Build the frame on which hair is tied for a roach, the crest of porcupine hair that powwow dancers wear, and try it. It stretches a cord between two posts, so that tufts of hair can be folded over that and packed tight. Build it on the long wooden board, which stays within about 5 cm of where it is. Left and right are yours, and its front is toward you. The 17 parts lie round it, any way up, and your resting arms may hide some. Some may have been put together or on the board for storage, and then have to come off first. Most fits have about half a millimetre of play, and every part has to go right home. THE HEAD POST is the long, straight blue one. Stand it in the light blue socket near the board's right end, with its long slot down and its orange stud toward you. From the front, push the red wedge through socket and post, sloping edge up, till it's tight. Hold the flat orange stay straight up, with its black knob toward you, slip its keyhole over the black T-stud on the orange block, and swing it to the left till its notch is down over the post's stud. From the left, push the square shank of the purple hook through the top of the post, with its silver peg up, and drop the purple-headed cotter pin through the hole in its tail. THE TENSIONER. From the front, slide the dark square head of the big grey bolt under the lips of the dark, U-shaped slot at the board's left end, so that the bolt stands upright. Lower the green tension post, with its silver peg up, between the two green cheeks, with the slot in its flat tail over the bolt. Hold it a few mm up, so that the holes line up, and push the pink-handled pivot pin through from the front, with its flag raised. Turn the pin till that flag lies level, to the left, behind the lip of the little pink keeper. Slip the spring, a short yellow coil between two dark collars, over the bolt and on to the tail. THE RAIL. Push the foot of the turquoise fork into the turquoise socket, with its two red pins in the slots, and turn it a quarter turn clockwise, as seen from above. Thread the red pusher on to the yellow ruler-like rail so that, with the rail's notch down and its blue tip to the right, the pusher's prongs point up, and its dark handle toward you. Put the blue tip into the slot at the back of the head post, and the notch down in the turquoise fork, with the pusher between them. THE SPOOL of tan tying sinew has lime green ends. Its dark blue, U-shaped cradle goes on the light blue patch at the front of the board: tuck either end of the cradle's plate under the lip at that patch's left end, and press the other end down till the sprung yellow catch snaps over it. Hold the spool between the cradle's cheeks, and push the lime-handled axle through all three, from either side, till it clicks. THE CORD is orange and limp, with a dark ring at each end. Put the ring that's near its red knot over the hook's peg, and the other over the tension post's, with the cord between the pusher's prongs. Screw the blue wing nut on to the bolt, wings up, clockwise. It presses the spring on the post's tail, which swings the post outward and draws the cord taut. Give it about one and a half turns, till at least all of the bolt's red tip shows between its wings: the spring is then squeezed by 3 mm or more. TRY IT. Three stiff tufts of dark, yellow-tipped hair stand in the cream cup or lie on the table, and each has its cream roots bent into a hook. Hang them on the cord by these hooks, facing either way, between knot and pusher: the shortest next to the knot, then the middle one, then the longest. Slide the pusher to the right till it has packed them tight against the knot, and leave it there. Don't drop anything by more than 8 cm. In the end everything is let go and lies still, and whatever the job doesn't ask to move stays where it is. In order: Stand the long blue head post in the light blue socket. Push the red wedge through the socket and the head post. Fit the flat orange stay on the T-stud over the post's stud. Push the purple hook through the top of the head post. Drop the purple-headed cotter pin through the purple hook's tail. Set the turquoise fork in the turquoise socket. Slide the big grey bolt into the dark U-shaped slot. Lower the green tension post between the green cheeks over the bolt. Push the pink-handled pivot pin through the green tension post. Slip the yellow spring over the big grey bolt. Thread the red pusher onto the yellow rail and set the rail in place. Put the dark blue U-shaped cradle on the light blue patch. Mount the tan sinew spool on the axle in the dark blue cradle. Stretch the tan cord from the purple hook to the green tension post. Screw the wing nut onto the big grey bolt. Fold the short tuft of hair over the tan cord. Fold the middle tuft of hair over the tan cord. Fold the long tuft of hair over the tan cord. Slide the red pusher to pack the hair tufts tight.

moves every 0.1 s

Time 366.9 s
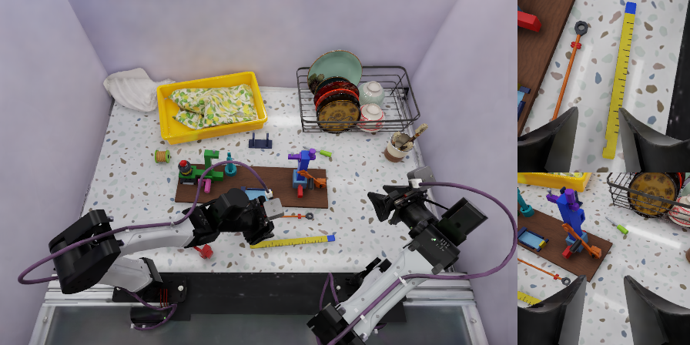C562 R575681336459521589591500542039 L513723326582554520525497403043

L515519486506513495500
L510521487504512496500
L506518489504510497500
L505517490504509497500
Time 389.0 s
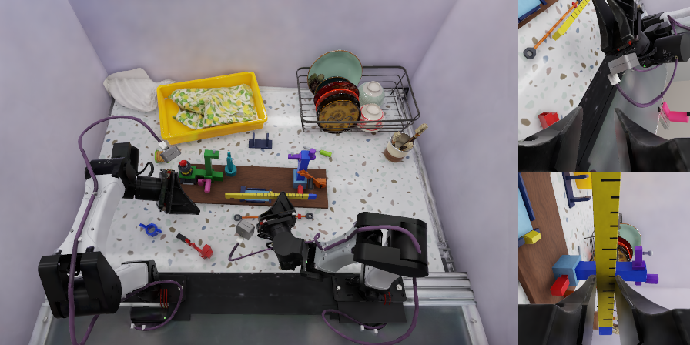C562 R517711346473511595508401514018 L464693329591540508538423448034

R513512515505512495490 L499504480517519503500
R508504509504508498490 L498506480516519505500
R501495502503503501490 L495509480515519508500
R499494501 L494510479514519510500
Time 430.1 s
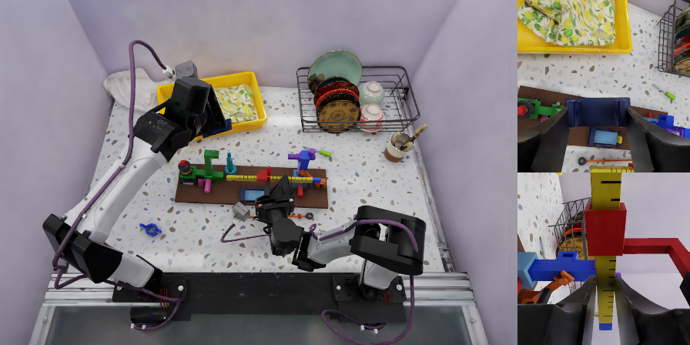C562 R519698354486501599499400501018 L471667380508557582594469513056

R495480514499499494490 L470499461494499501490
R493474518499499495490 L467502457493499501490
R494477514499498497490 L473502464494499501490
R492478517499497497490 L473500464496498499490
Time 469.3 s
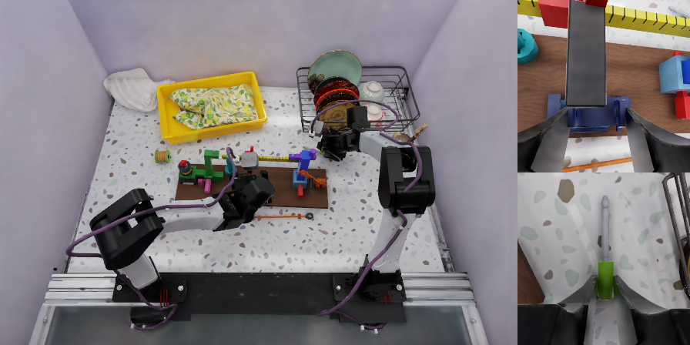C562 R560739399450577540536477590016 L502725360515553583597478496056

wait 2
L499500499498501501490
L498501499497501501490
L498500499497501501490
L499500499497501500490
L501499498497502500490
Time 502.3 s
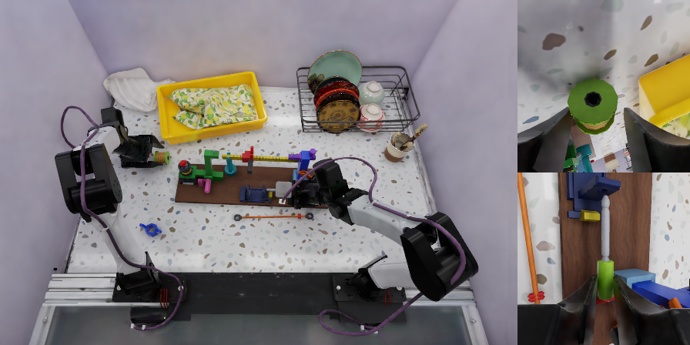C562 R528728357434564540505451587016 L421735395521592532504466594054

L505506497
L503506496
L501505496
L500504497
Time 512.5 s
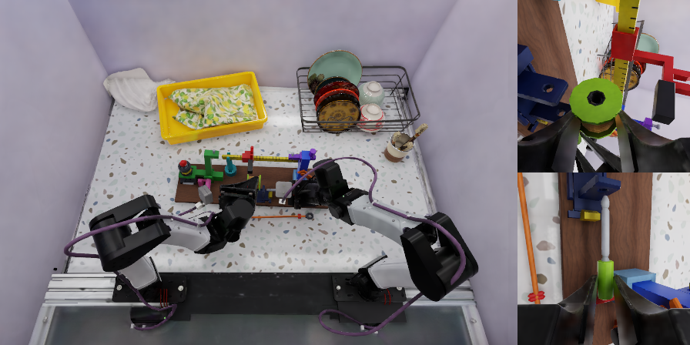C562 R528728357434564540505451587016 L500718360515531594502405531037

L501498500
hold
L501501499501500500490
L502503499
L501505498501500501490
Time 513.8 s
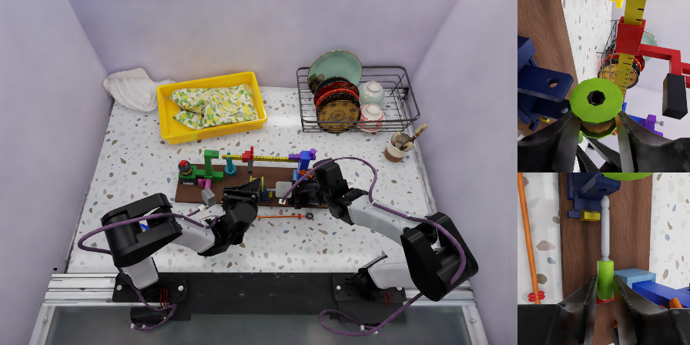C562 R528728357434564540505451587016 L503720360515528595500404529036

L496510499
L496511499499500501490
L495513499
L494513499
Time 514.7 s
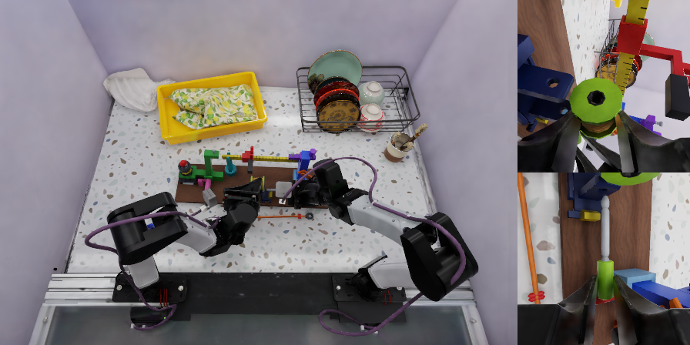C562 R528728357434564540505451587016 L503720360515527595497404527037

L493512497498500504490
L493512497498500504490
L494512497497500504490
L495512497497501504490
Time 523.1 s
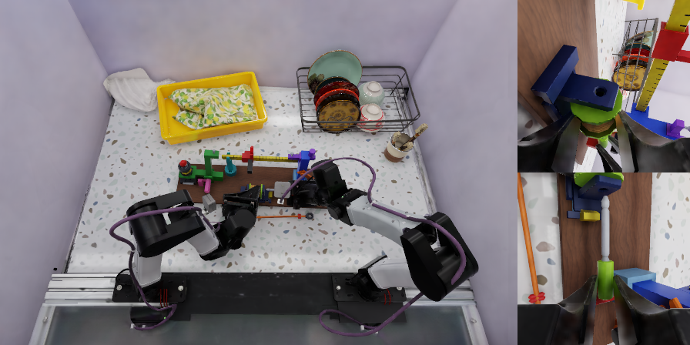C562 R528729357436565541506450587016 L502730359516530594502405531037

R487500500 L500496502
R485500499 L500496502
R484500499499498502490 L500496502
R486494503502498502490 L499496502
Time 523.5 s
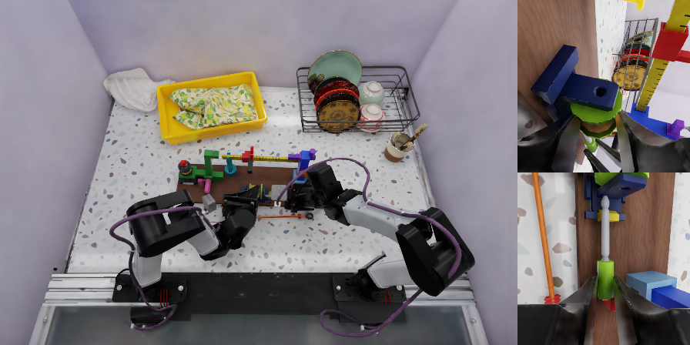C562 R527733354438569536505457590016 L502730359516530594502405530037

R486484511507498504490 L500496502
R486482513508498505490 L500496502
R486482514508498505490 L500496502
R486481515509498505490 L499496502
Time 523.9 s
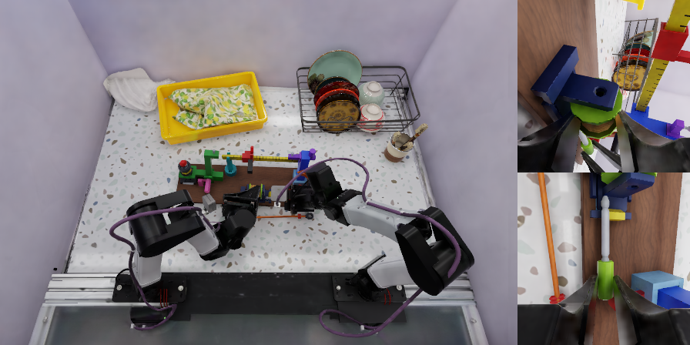C562 R527734353438571535504459591016 L502730359516530594502405530037

R486480515509498505490 L499496502
R486480516510498505490 L500496502
R486480516510498505490 L500496502
R489482515509499505490 L500496502
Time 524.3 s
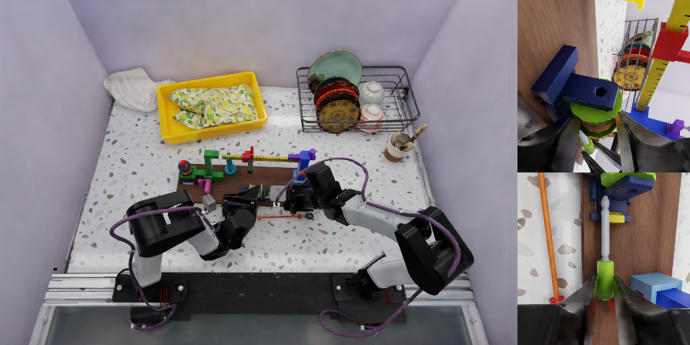C562 R526733353438570535504458591016 L502730359516530594502405530037

R489482515508499505490 L500496502
R489482514508499505490 L500496502
R489483514508499505490 L499496502
R489483514508499505490 L500496502
R490483514508499505490 L499496502
R490483514508499505490 L500496502
R489483514508499505490 L500496502
R489483513508499505490 L500496502
R490483513507500505490 L499496502
R490483513507500506490 L499496502
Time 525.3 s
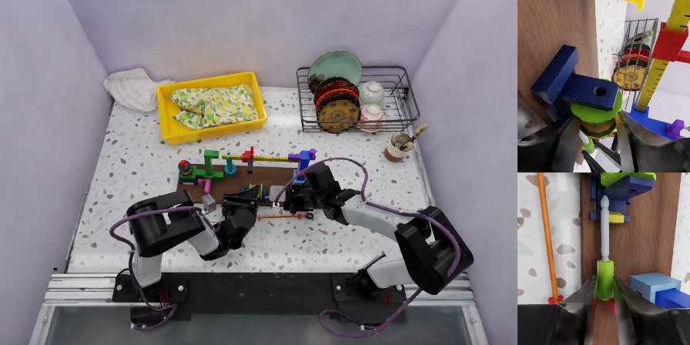C562 R526733353438571535503458591016 L502730359516530594502405530037

R490483513507499506490 L500496502
R490483513507499506490 L500496502
R490483513507499506490 L500496502
R490484513507499506490 L500496502
R500500500500500500490 L500500500500500500490
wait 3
R501497502
R503495503501500501490
R503491506503500503490
R502488509506500505490
R503486510507500506490
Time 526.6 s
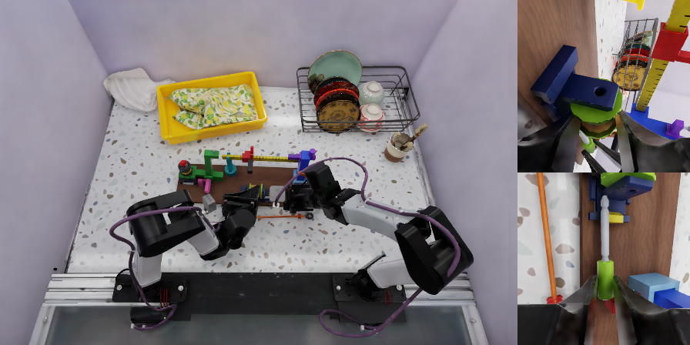C562 R526733354438570536503457590016 L502730359516530594502405530037

R503485510508500508490
R503486508507500507490
R503494499502499504490
R503503491498497502490
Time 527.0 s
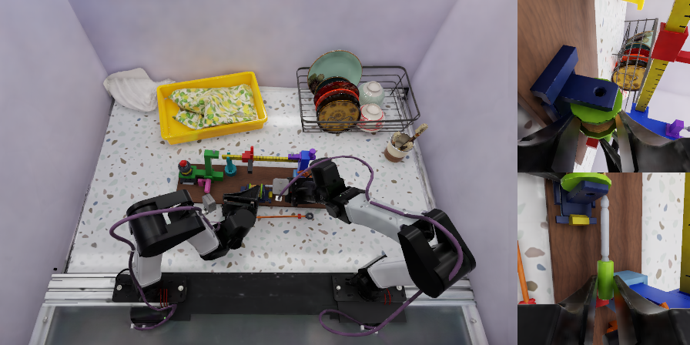C562 R527728360436563544508449585016 L502730359516530594502405530037

R502504489497497501490
R501504489497497501490
R501504489497497501490
R502504489497497501490
R502504489496497501490
R502504489496497501490
R502504489496497501490
R502504489496497501490
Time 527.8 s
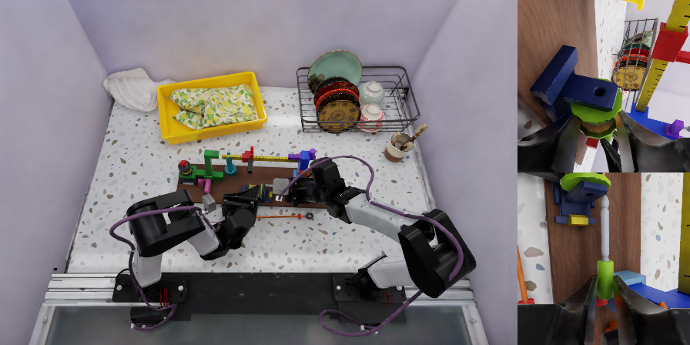C562 R527727360436563544507448585016 L502730359516530594502405530037

R501505489496497501490
R501508489496498500490
R506514489495500497490
R511519492494503494490
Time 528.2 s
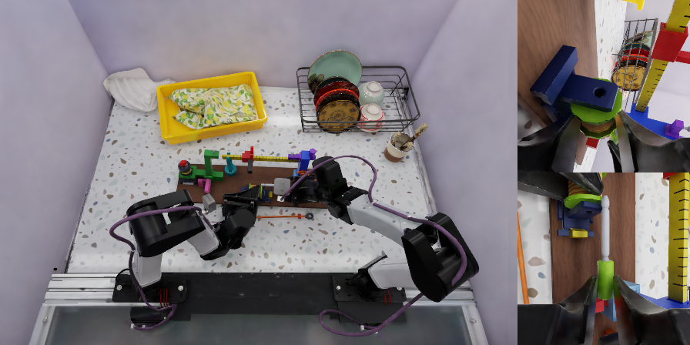C562 R524724359430558541506447585016 L502730359516530594502405530037

R512519493495503494490
R511516495496503494490
R511516495496503494490
R513514493494503493490
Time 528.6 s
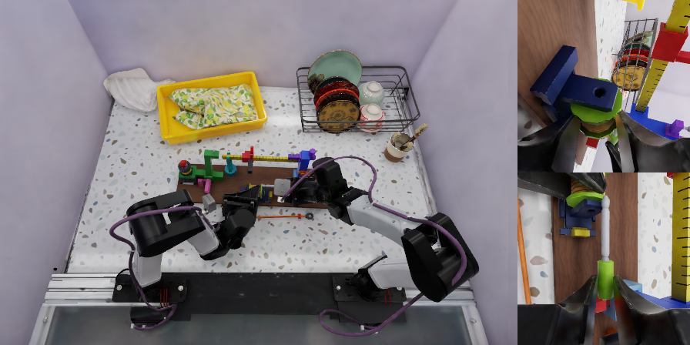C562 R524724359430558541506447585016 L502730359516530594502405530037

R515511491493503492490
R515509492493502492490
R512504495496502495490
R509503498497501497490
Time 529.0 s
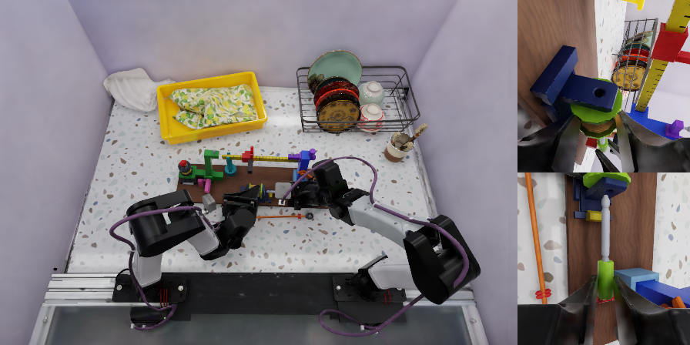C562 R528728355435566538504453588016 L502730359516530594502405531037

R503496505
R501496506503501501490
R500498506502501502490
R499500505
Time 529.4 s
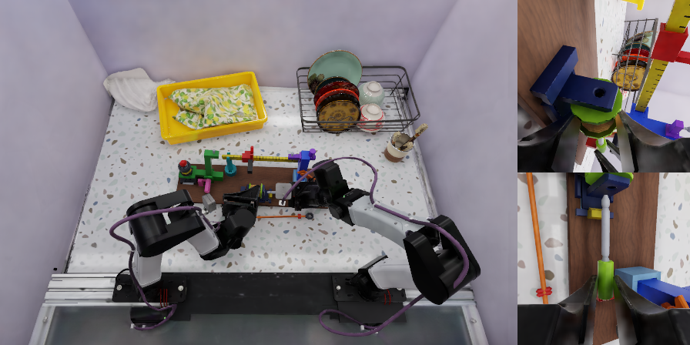C562 R528728355435566538504452588016 L502730359516530594502405530037

R499503504501501501490
R499503503
R499503503
R500503503
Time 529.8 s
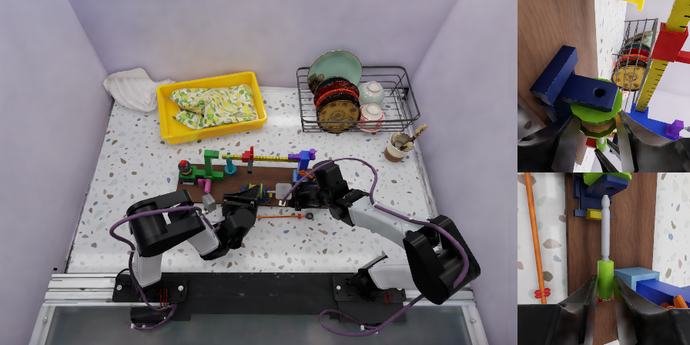C562 R528728356435565539504452587016 L502730359516530594502405530037

R501503503
R501503503
R501503503
R500503503
R500503502
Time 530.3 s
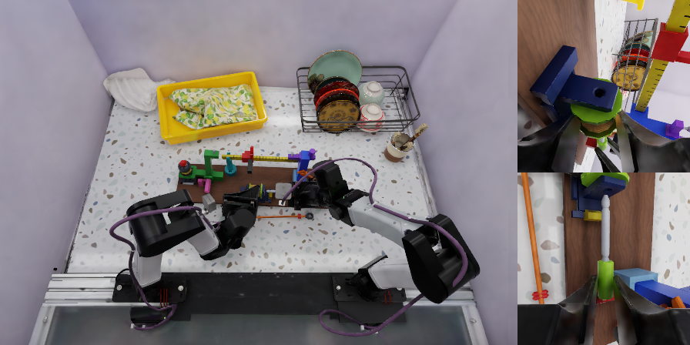C562 R528728356435565540504451587016 L502730359516530594502405530037

R501503500
R501503499
R502502498
R502502498
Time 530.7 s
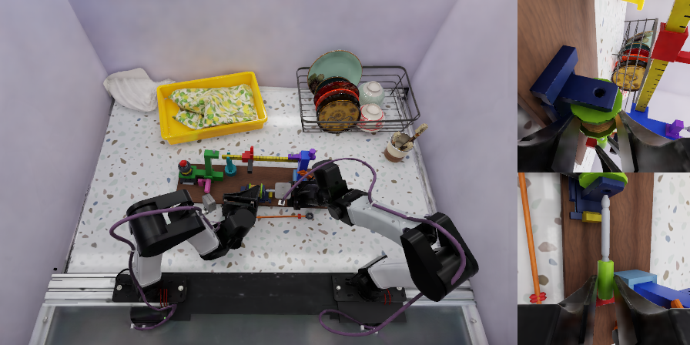C562 R527729357434564540504450587016 L502730359516530594502405530037

R502502498
R502502498
R502501498
R501502498
R500501499 L500499500
R499501499499499500490
R498501499
R497501500
R496501501
R495501501
R495500502
R496498502
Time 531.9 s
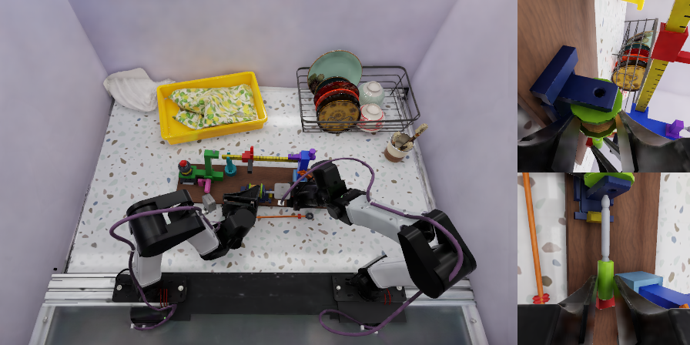C562 R527730356434565538504453588016 L502730359516530594502405531037

R496494504
R496493504
R496493504
R496493504
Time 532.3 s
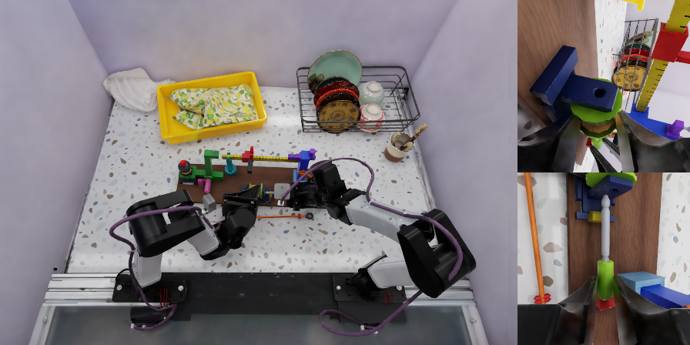C562 R527731356435566538503453588016 L502730359516531594502405531037

R496493505
R496493505
R497493506
R497493505
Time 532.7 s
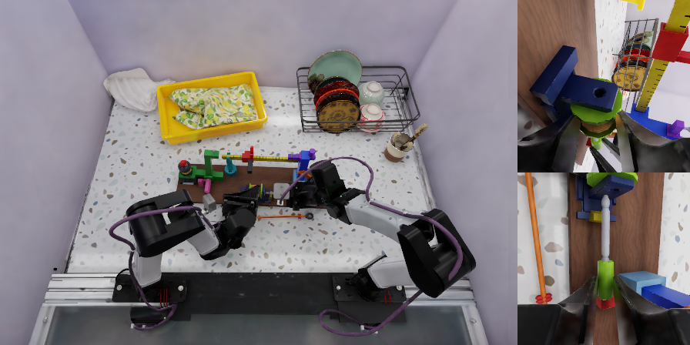C562 R527731356435567537504454589016 L502730359516531594502405531037

R497493505503499501490
R497493505503499501490
R497493505503499501490
R497495504
R497496502
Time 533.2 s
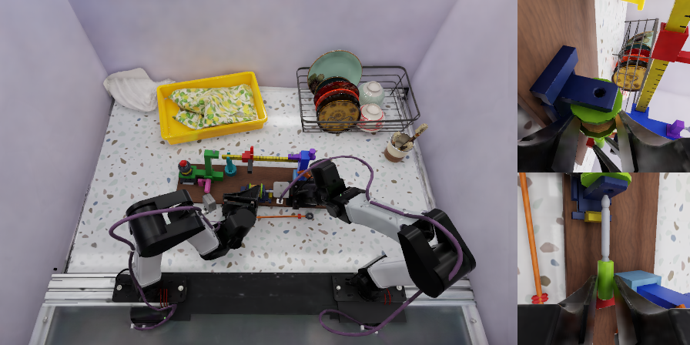C562 R527730357436566538504453588016 L502730359516531594502405531037

R498497502
R498497502
R498497502
R498497502
R498497502
R498498501
R498498501
hold
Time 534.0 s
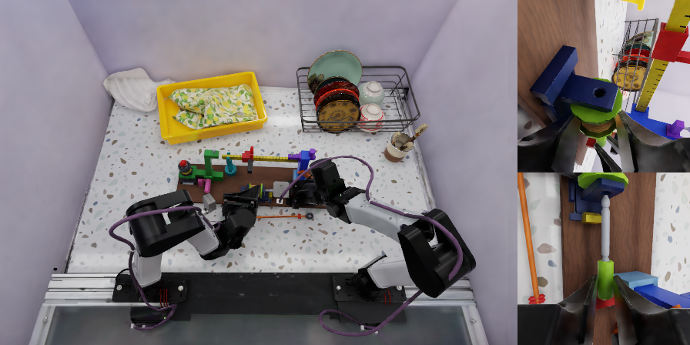C562 R527729357435566539504452587016 L502730359516531594502405531037

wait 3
R500499498 L500498500
R500498498 L500497501
R500497497 L500497501
R500496497 L499497500
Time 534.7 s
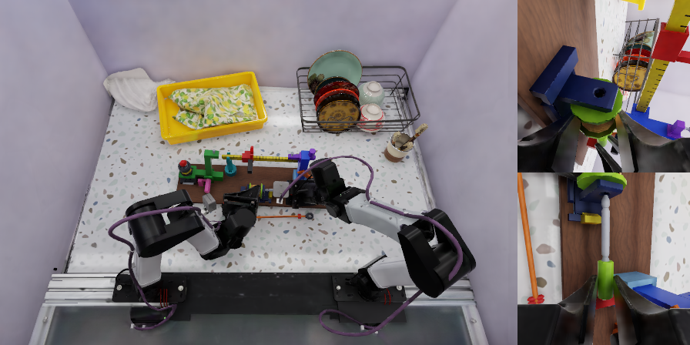C562 R527729358435565539504451587016 L502730359515531594503405531037

R499497496 L500497500
R498497496 L500497500
R498497496 L500497500
R497498496 L500497500
R498498496 L499497501
R499499496 L499497500
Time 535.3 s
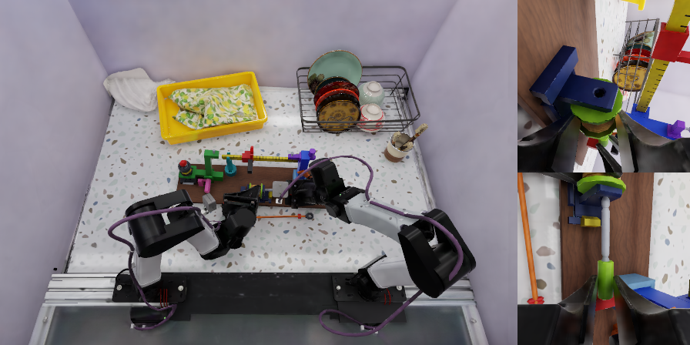C562 R526728357435565539503451587016 L502730359515531594503405531037

R500499497 L500497500
R500499497 L500497500
R500499497 L499497500
R501499498 L499497500
R501499498 L500497501
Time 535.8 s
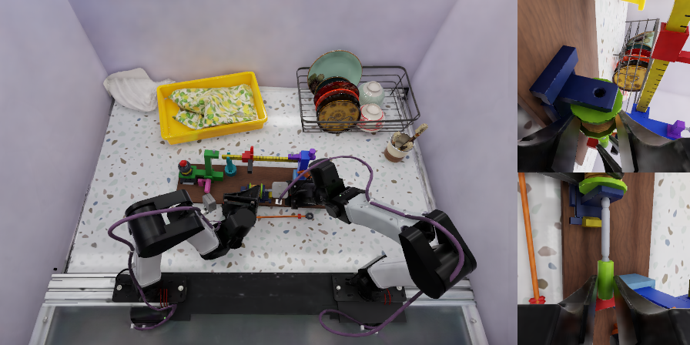C562 R526728357435565539503451587016 L502730359515531594503405531037

L500497500
L500497500
L500497500
L500497501
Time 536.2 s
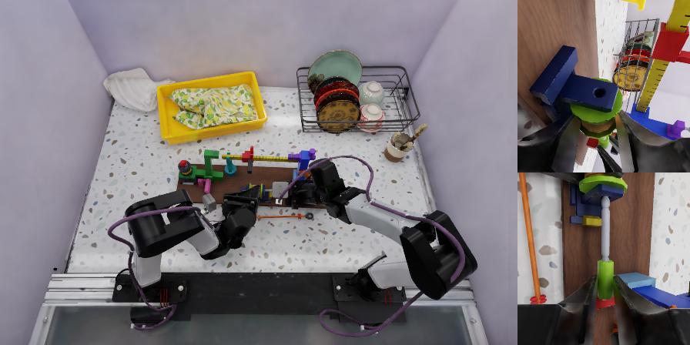C562 R526728357435565539503451587016 L502730359515531594503405531037

L500497501
L500497500
R498500500 L500497500501499498490
R497501500 L499497501501499497490
R496501500 L499497501501499497490
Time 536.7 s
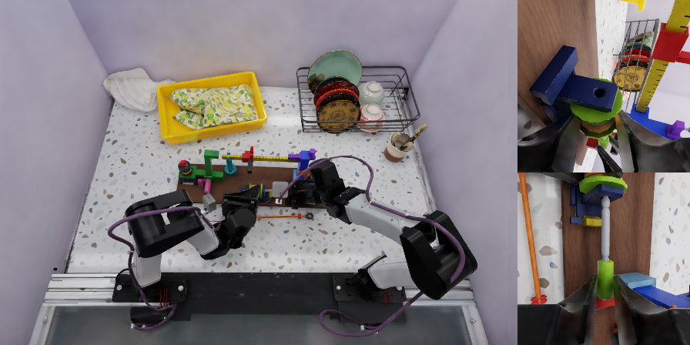C562 R526728357435566539504452587016 L502730359515531594502405531037

R495502500 L500497500501499497490
R494502501 L500497500
R493502501 L500497500
R492501501 L500497500
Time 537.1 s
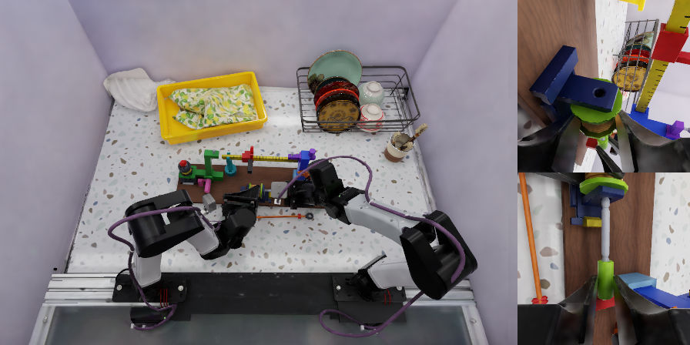C562 R526728357436566540504451587016 L502730359515531594502405531037

R491501501 L500497500
R490501501 L500498500
R490502501
R489501501
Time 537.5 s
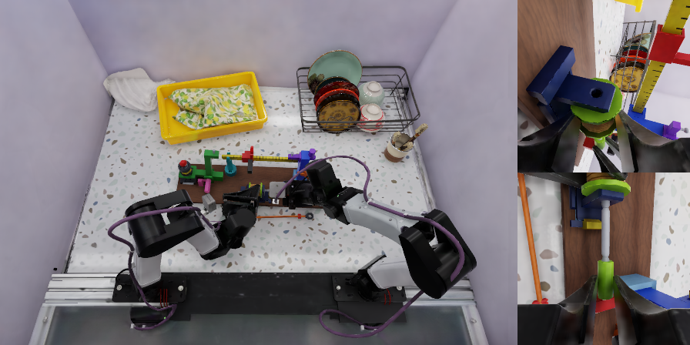C562 R525728357437566540504451587016 L502729360515530594500405530036

R488501501
R490501501
R491501501500498502490
R493501501500498502490
